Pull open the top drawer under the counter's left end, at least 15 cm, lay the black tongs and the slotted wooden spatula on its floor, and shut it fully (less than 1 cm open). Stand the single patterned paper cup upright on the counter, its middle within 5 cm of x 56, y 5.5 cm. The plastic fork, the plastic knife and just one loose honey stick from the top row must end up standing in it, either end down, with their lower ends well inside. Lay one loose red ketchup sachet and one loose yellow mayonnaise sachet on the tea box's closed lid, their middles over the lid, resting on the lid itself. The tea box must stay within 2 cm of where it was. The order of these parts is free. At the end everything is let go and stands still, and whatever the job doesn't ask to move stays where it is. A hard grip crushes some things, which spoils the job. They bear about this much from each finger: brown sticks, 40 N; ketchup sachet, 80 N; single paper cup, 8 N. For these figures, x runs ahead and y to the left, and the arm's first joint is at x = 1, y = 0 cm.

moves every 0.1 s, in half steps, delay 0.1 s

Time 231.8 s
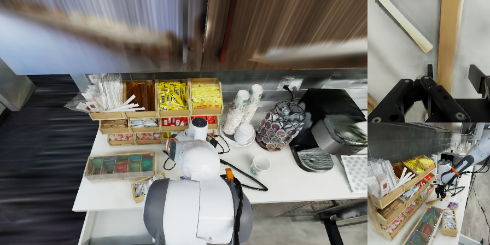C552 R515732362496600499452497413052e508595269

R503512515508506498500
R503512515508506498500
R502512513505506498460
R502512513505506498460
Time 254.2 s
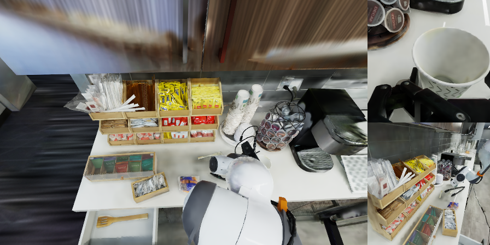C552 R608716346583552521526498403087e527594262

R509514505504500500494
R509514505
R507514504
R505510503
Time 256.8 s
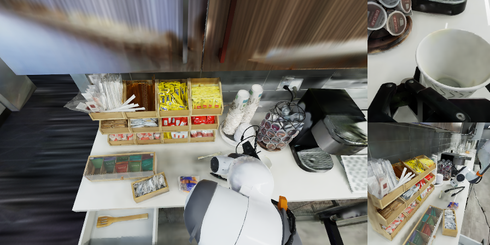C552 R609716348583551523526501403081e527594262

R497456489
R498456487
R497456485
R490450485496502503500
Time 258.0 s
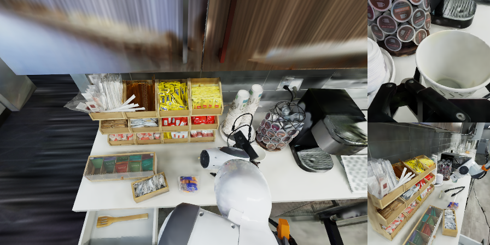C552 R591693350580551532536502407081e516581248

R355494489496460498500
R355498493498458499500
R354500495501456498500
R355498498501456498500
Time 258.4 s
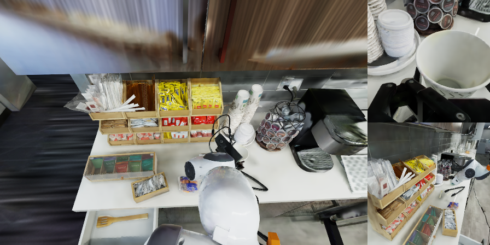C552 R566693351570552549558500418081e510576241

R356498501501456498500
R355496502503456499500
R356496505503454499500
R355496507503454499500
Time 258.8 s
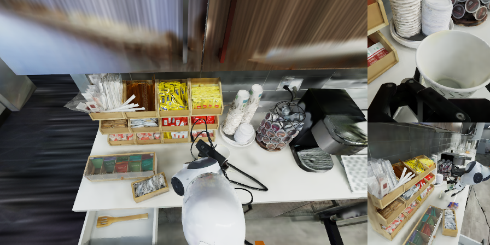C552 R544695351555553565576500435081e505574236

R356496508503456499500
R358498509503458499500
R360500510504460500500
R372510509504466500500
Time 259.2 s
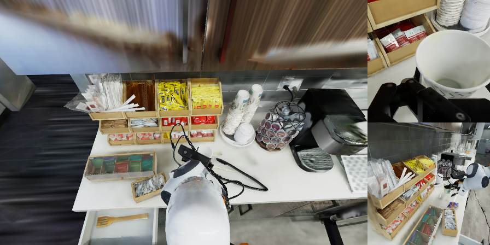C552 R522696352539553576589499455081e502573234

R379518509504472500500
R395530508504480502500
R403538510504484500500
R417550514504492500500
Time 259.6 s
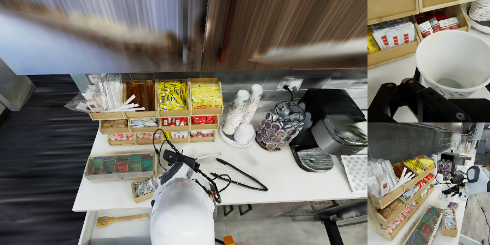C552 R507698352529553580594500466081e500573234

R425558516505496498500
R440562517
R452564517
R470558518504504500500
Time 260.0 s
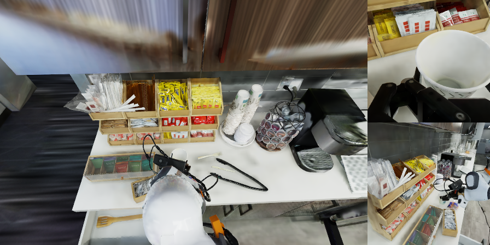C552 R496705351525553581596500471081e499575240

R483550518504506500500
R491544520504506500500
R494540524504506500500
R494534524504504500500
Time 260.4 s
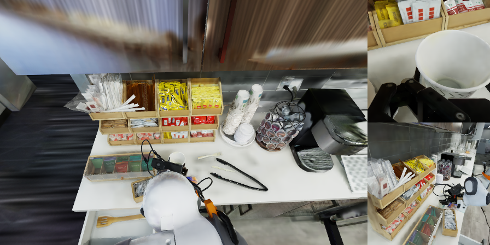C552 R494712351525553581596499471081e499578245

R493530526506504501500
R491520525506502501500
R491512525506502501500
R489508524506502501500
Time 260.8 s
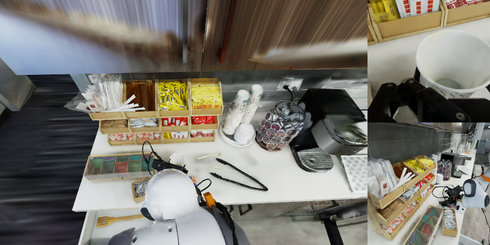C552 R495716351526554580595499470081e499579249

R490504522506502501500
R490504522507502499500
R490504522507502499500
R492506518
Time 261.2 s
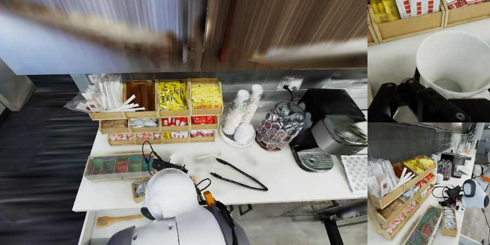C552 R494716352526553581595500469081e499580250

R493506512
R499504506
hold
R503498499
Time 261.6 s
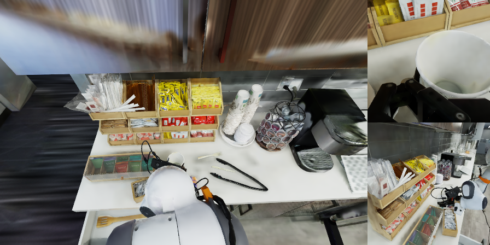C552 R493717354526551582595500469081e499581252

R504496497
R504496497
R504496497
R504496497
R504496497
R504496497
R504496497
R504496497
R504496497500500500508
R502496496500500500508
R502496496500500500506
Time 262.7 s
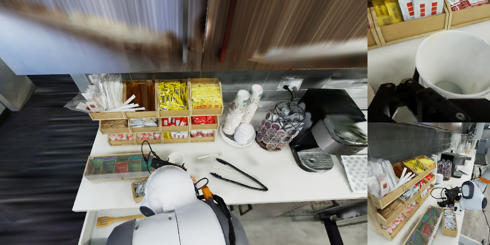C552 R493717354527551582595500469088e499581252

R502496496
R502498496
R502500496
R503502495
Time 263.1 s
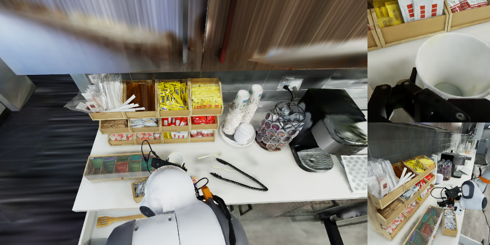C552 R493717354527551582595500469088e499581252

R502502496
R500500496
hold
R496494491
R492488482
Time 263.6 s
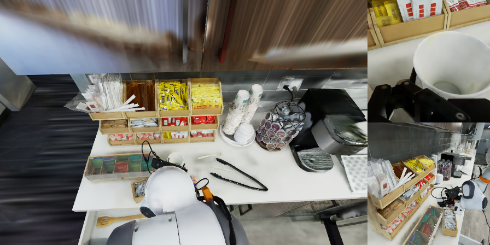C552 R494717353527551582595500469088e499581251

R485474465
R478464449
R475442438
R473424433
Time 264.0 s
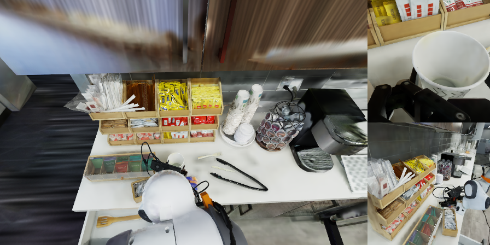C552 R493714348527551581595500468088e498578245

R485392444
R496366457
R516350467503506506495
R532344472507518516495
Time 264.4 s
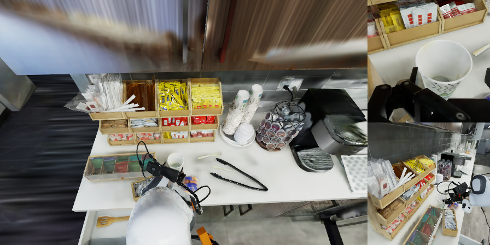C552 R491699342527552581594503467087e496572228

R562378475516550538500
R581414478523574558500
R590450481528592573500
R592472487533600582500
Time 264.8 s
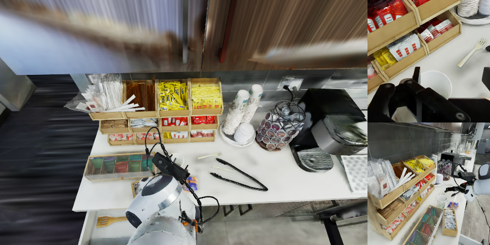C552 R500683340538551577579525445083e495570211

R595482493534604583492
R598484497538608580492
R598488501540610577480
R596490505541612575487
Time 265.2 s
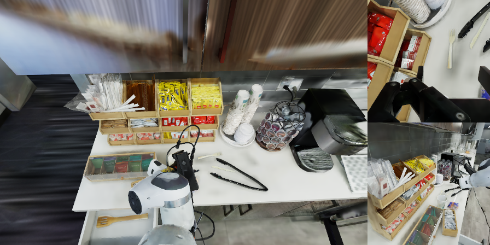C552 R514680336552559561522560423074e496570208

R595500506541614571471
R594510508540616568482
R589524512540620563465
R584536517537620561476
